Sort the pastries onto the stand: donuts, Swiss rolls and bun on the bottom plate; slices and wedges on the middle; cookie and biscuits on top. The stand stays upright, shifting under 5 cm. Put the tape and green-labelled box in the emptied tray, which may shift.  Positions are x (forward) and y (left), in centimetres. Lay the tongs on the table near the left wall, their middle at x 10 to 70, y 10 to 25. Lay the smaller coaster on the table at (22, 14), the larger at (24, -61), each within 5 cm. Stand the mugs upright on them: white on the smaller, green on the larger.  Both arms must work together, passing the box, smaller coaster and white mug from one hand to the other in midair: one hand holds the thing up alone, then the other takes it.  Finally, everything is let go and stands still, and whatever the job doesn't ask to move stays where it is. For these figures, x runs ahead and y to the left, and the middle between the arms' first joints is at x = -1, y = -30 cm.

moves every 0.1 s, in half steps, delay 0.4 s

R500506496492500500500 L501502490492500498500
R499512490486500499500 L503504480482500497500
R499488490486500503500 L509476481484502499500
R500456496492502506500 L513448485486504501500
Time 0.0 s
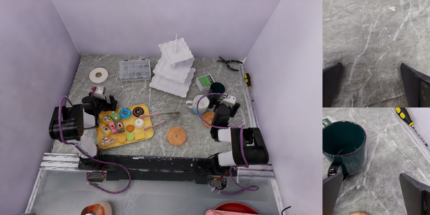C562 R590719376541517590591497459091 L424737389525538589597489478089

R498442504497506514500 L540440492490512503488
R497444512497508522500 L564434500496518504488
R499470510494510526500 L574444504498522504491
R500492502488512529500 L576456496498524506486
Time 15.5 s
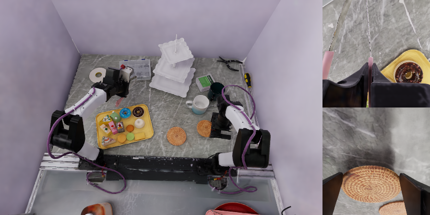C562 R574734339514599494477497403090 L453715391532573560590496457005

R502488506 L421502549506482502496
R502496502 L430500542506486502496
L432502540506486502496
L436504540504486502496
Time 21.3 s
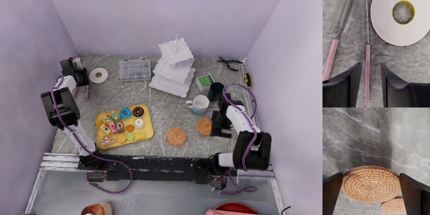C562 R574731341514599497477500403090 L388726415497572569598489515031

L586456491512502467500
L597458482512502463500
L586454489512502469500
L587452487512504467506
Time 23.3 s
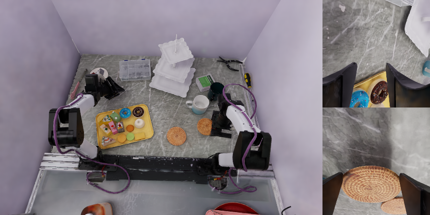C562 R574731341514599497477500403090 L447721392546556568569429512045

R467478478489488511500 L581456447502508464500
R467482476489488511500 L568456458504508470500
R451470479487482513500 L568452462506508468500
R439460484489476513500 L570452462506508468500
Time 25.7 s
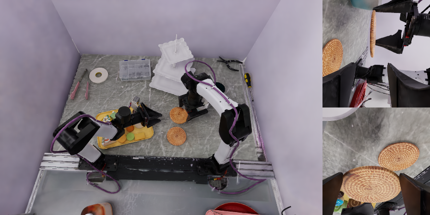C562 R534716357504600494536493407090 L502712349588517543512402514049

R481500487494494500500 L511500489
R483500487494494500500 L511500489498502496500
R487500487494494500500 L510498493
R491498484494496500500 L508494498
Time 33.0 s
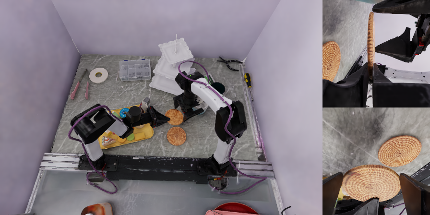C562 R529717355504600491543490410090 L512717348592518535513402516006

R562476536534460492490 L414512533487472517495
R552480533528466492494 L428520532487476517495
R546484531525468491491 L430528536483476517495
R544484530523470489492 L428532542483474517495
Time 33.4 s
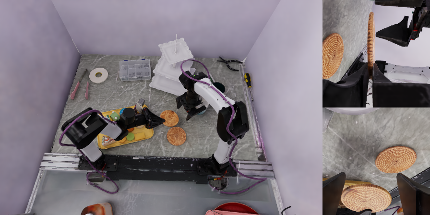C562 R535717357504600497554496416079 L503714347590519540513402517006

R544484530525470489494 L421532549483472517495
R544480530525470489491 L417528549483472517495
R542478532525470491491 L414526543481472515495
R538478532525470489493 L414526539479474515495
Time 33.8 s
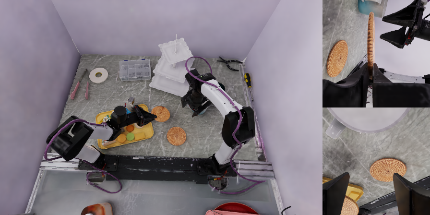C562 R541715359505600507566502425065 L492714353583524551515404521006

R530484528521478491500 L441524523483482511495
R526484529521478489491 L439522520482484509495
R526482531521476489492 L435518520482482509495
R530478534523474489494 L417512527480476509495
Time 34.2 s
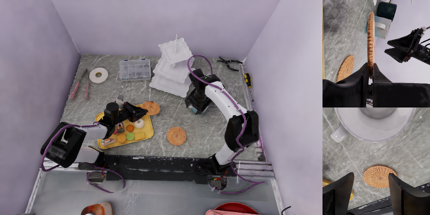C562 R545713361506598516576507435056 L479716362571532562516406529006

R532476536527472488493 L407506525482470507495
R532472540529472488493 L409504519480472507495
R531472542531472488495 L411504515480472505495
R531474550533472486500 L409504513480472505495
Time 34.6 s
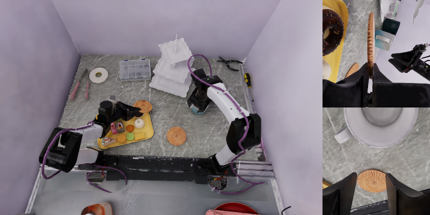C562 R547712362506597523583508445048 L468719365562539568516409537006

R533478554533472486500 L408500509482472505495
R533480556535472488500 L412496509484472505495
R540480560537472488500 L412494505486470507495
R542480564539472488500 L412494503486470507495
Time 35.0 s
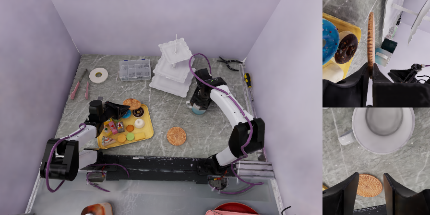C562 R550710365505595532590510458041 L453720368549545575512412546006

R540478564539474488500 L414494501486470507495
R540482564539474488500 L410496499484468507495
R542484564539472486500 L407496493484466509495
R537484558537474486500 L413498493484468509495
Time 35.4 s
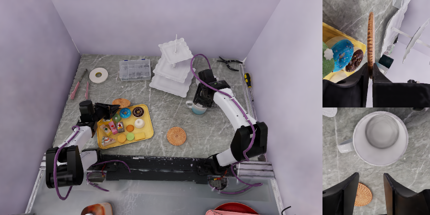C562 R555710368504590542595509471041 L439721369535551579506415552006

R537484554533476488500 L411498485484466509495
R537484548531480488500 L411498479482464509495
R535484542527484490500 L417498477484466509495
R530486536524488493500 L416496469482466509495
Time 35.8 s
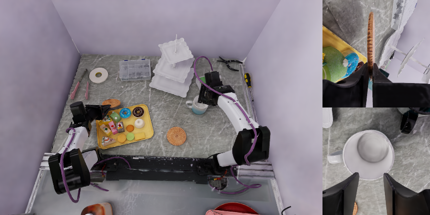C562 R562712372504585552598506483041 L426721369520555581500417556006

R522484531522492495500 L414496463480464507495
R516482529520494495500 L422496464482468505495
R512480527518496497500 L423496454480466505495
R508476530518498499500 L427496448480466505495
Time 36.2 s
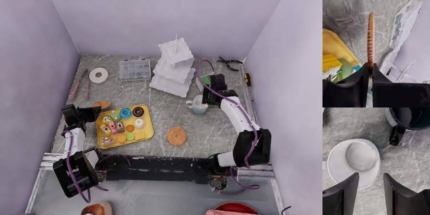C562 R567714374504582557600502490041 L414721366504560580493420560006

R508476528516500499500 L435496450480468503495
R506476526516500499500 L433492448484466505495
R506476526514500499500 L433492446484466505495
R506478526514500499500 L437496452488468505495
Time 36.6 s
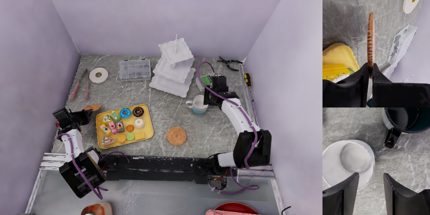C562 R568715374504581559600501493041 L402722360489565575485424563006

R505480524514500499500 L446500463492474506495
R505482518510500501500 L471514478494484502495
R503488512506500502500 L485528485494492500495
R500494506 L495534486494494498495
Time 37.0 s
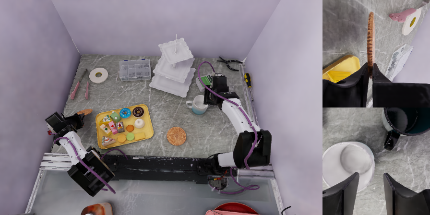C562 R568714375504580560600500493041 L392722353475568569476427563006

L499536486492496496495
L497524488492494496495
L493516490494494496495
L493512490494494496514
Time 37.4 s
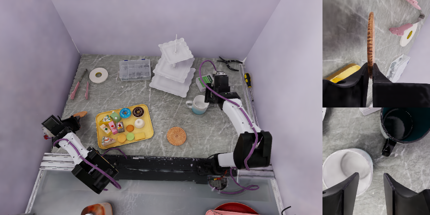C562 R569712377504577564600501493041 L389724351471568567474427563006

L496512492494496496512
L495512490494496496510
L495512490494496496500
L496510492496496498500
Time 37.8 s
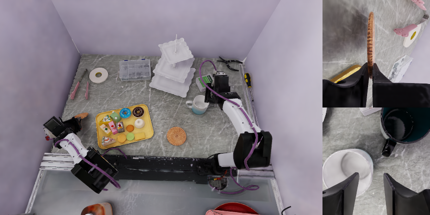C562 R569712377503577564600501493041 L389725351471569567474427563006

L498508494
L502508494
L502510494500500500500
R500506496 L505520490500502500506
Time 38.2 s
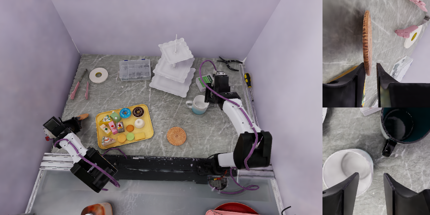C562 R569712378503577564600501493041 L389726350471570566472428564017

R500506496 L505528488502502502506
R500506496 L505530488502502504509
R502504498 L508528492504504506505
L511524489506506504507
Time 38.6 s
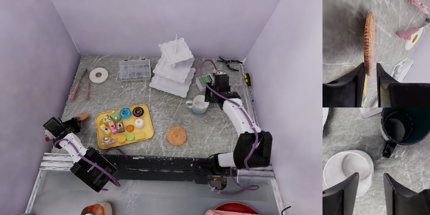C562 R569711378503576565600501493041 L389728349470571564471429565018

L513522489506506502500
L512510493506506502500
L516504495506508502500
L518498493506510502500
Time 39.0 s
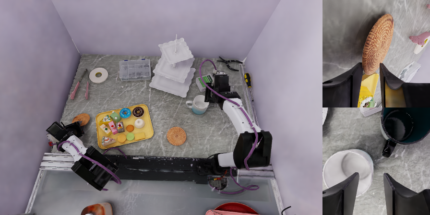C562 R569712378503577564600501493041 L390735345470573562470432567027

L519500489506508500500
L521502491504508496500
L525502489502508494500
L525500489502506494500
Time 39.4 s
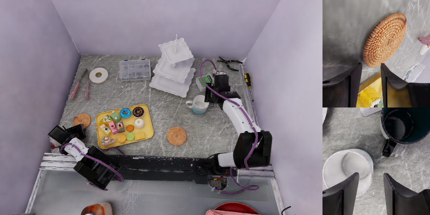C562 R569712378503577564600501493041 L391738342470573562471431567030

L523498485504504496500
L521498489504504496500
L520500491504504494500
L518500493504504494500
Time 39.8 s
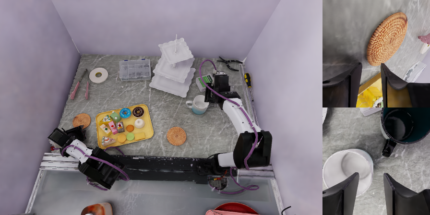C562 R569712378503577564600501493041 L391738340469572562472431566030

L516500497504504494500
L516500499504504496500
L518500503504506496500
L518500503504506494500
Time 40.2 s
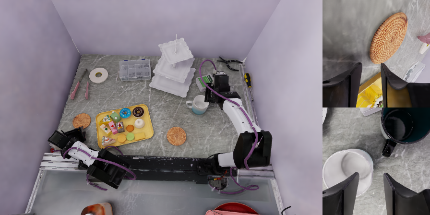C562 R569712378503577564600501493041 L391737338468571562471430566030

L516500503504506494500
L516500505504506494500
L514500503504504496500
L510500501
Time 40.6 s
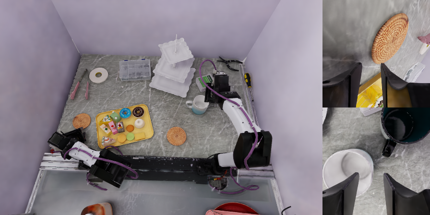C562 R569712378503577564600501493041 L391737338467571562472430565030

L506500502
hold
hold
hold
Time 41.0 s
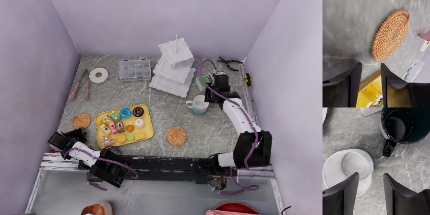C562 R569712378503577564600501493041 L393737338470571564472429565030

R496502506504498500500
R495504514506496500500
R495520518508496500500
R497536520508496500500
R499554512504496498500
R500560502
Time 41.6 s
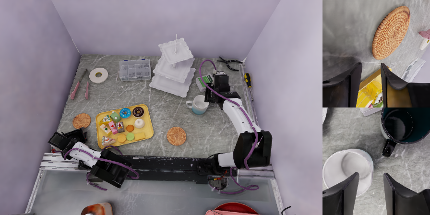C562 R569712378503577564600502493041 L393737338470571564472429565030

R500552498498496498500
R500534500
R500528502
R500530498
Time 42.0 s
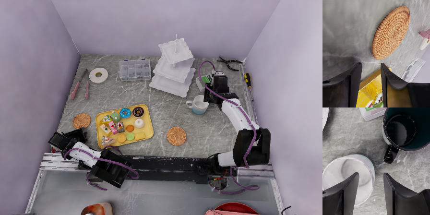C562 R569717380502576565600502494041 L393737338470571564472429565030

R502536494
R502536492
R502534492498498498500
R502532492496498498500
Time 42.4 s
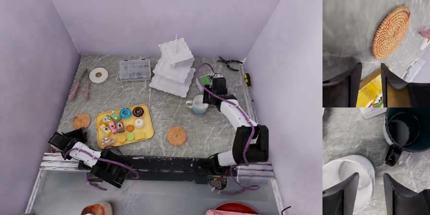C562 R568719381502575566600502495041 L393737338470571564472429565030

R501530490
R501526490
R501522490
R502520492
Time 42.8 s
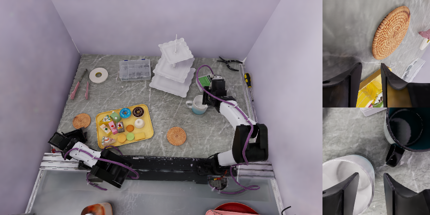C562 R568722380502576565600502495041 L393737338470571564471429565030

R502518492
R502516492
R502510496
hold
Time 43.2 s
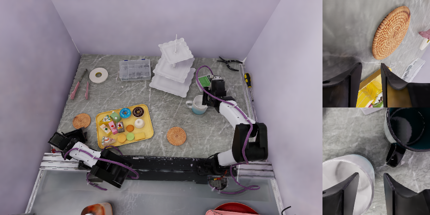C562 R568724380502576565600502495041 L393737338470571564471429565030

hold
hold
hold
hold
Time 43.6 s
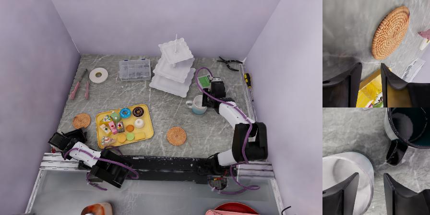C562 R569726379502577564600501496041 L393737338470570564472429565030

hold
R500500498500500500460
R500500498500500500460
R500500498500500500475
R500500498500500500493
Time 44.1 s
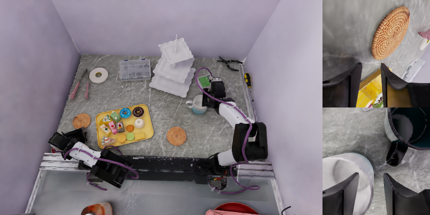C562 R569725379502576564600501496041 L393737338470571564472429565030

R500500498500502500493
R500500498500502500493
R500494492496500500493
R501490484492500498493
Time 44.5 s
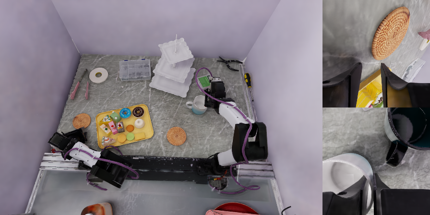C562 R569726379502576564600501496009 L393737338470571564472429565030

R501468486492500498493
R501446490494502500493
R500434496498502500493
R499420512508500502493
R497420524516500501493
R498422532520500501493
R498428534522502501493
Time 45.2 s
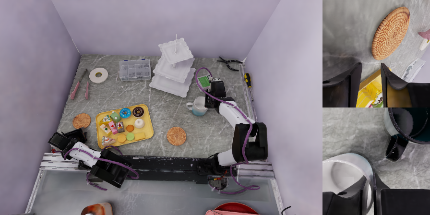C562 R569726376502581558600500496009 L393737338470571564472429565030

R498434534520502501493
R498434534520502501493
R496434534522500503493
R496438534520500503493
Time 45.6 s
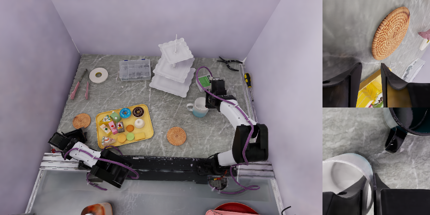C562 R569724374502582557600500496009 L393737338470571564472429565030

R498454526516500501493
R499480516508500502493
R498500504
R500508500
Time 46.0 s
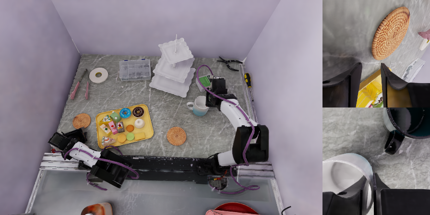C562 R569718377502579561600501496009 L393737338470571564472429565030

R500508500
R500508500
R500508500
R500508500
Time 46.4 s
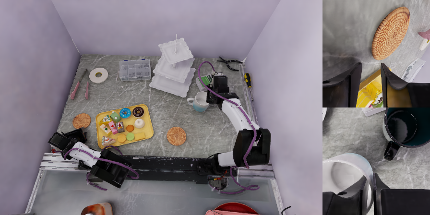C562 R569715379502577564600501496009 L393737338470571564472429565030

R500508500
R500508500
R500508498
R500510496
R500510496
R500510496
R489512489492510502493 L510498495498502496500
R479512479488520507493 L519498489496504492500
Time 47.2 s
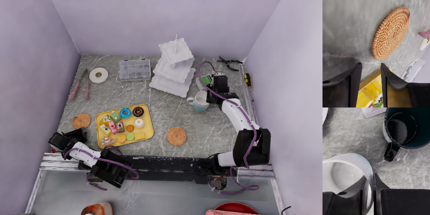C562 R569715379502576565600501496009 L393737338470571564472429565030

R454506475482528509493 L523486485495504490500
R428500468479532509493 L523470483495504490500
R430490474482528507493 L517462487498504494500
R429476482488526505493 L516448497500506494500
R433470484490528503493 L518446503497508490500
R427468484490526499493 L520438505497508488500
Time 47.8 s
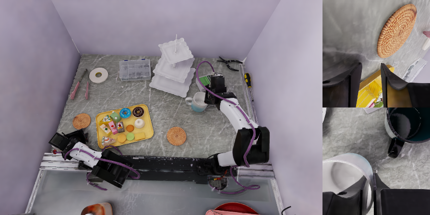C562 R563717377505580559599504488009 L395738336472574562468432566030

R445476485492520498493 L516450505497506490500
R447478481494520494493 L523452515493510484505
R449478477496522492493 L529454522489512479505
R433472480495524488493 L530442532485516477500
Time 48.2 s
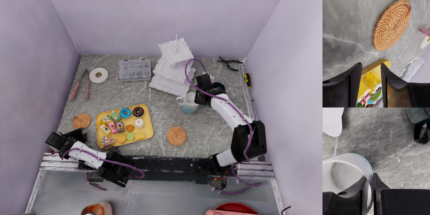C562 R550715376507583555598506479009 L395730336473574561468433567030

R445474483498518492493 L517452523489508485500
R449472483501520490493 L519456523487508485500
R457472478505522488493 L526458527483510485500
R445468479509522483493 L532448538479516483500
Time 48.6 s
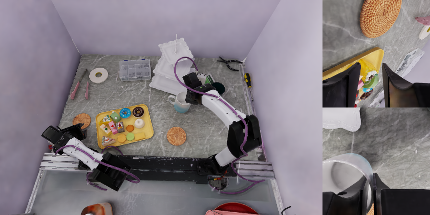C562 R539714374511584553596504474009 L399723340484578560469438572034

R451470481507516488493 L524456531483512487500
R451472479509514487493 L528464530479510487507
R457472480511512487493 L536464532477510489507
R451470481513510485493 L545456545475516489505
